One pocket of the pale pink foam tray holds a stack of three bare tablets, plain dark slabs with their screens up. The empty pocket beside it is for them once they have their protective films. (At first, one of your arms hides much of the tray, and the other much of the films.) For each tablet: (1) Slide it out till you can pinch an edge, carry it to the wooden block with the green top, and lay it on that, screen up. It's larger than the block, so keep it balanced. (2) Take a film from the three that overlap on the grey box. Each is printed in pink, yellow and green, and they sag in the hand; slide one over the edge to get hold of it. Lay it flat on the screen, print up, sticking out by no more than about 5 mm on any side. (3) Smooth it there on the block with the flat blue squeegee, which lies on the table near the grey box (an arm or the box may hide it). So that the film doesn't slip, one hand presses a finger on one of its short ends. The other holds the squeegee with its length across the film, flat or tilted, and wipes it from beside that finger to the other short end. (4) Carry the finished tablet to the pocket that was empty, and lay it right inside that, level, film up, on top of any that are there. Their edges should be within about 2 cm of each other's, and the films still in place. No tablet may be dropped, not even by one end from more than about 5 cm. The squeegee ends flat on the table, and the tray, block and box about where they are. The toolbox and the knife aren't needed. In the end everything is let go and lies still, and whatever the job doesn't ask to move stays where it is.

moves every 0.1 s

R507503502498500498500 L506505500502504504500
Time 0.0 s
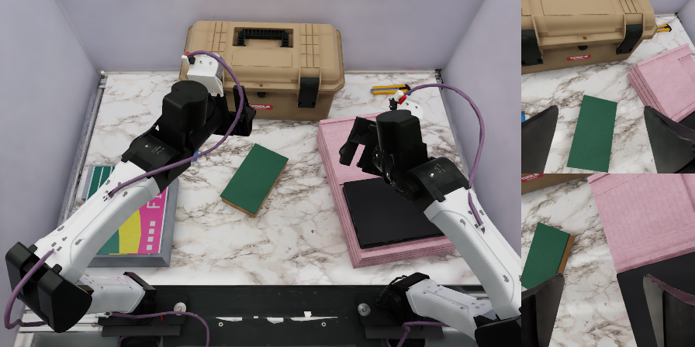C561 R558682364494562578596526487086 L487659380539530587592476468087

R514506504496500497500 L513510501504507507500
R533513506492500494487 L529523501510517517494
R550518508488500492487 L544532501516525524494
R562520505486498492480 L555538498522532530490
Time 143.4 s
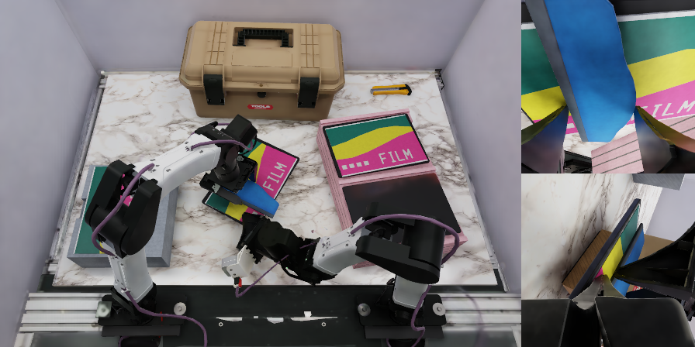C561 R489728345427545551463411527000 L489726363504599513548486587066

R501502500 L525507546506500498490
R501502499 L530505554509500496490
R501502499 L533501561511499494490
R501502499 L534501564512498494490
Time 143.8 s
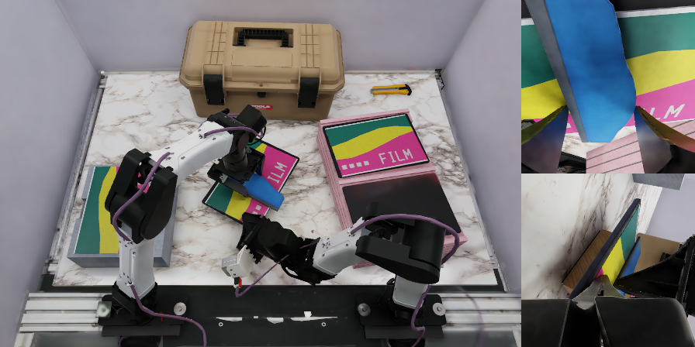C561 R489728345427545552463411527000 L495726371503599512550488586066

R501502500 L531499562511497495490
R501502500 L525500555508497496490
R501502499 L520502548505497498490
R501502499 L515504542502497500490
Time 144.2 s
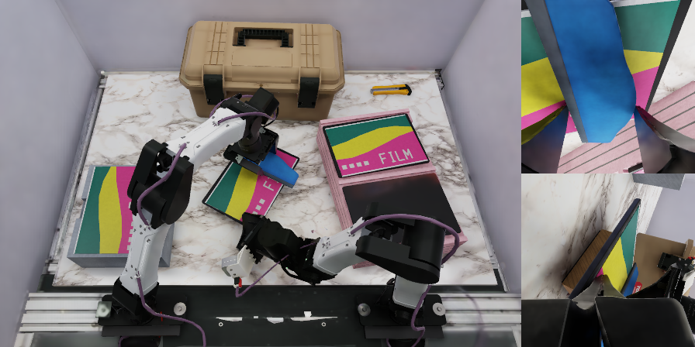C561 R489728345427545552463411527000 L504725386508597521549478585066

R500502499 L513507538
R501502500 L512509534
R501502500 L509511530499497502490
L506512527499496502490
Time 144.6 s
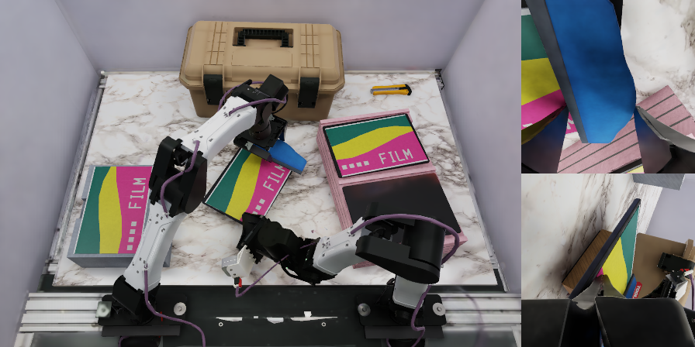C561 R489728345427545552463411527000 L510725396507597522548477585066

R500502499 L504510524500495501490
R501502499 L503511524501493500490
R500502499 L501511522502493500490
R501502500 L500511520503493499490
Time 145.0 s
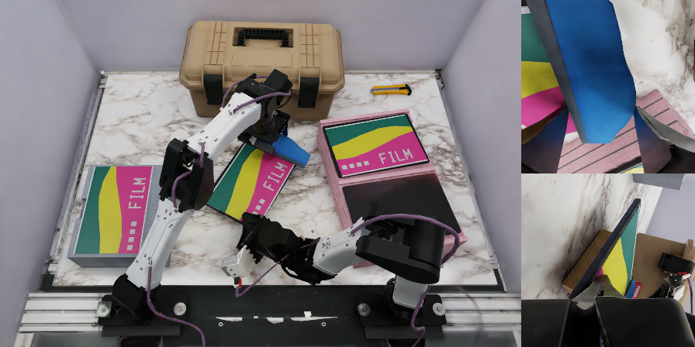C561 R489728345427545552463411527000 L512725400507597522546477586066

L501511521503493499490
L501511522504492499490
R501502499 L502511523504492499490
R500502499 L500512521504493499490
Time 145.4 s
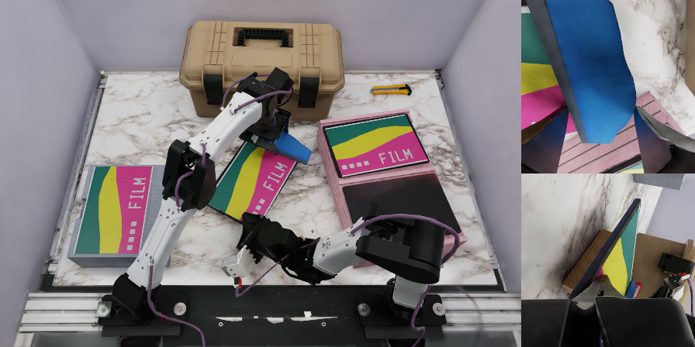C561 R489728345427545552463411527000 L512725402507597524543476587066

R501502499 L501513521504493499490
R501502499 L500513519503495499490
L500513518503495499490
R501502500 L499513517503496500490
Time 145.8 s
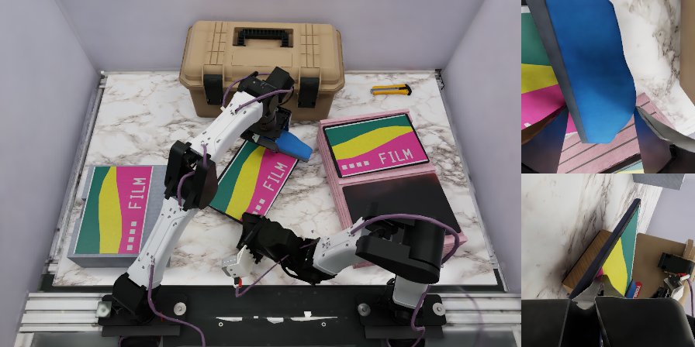C561 R489728345427545552463411527000 L513725403506597524541475588066

R501502500 L499513516503496500490
L500500500500500500490
R500502499
R500502499
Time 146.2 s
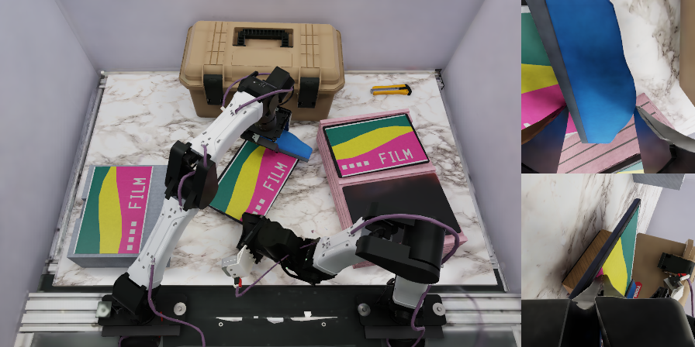C561 R489728345427545552463411527000 L513725403506597524541475588066

R500502499
hold
R501502500
R501502500
hold
R501502499
R501502499
R501502499
R501502499
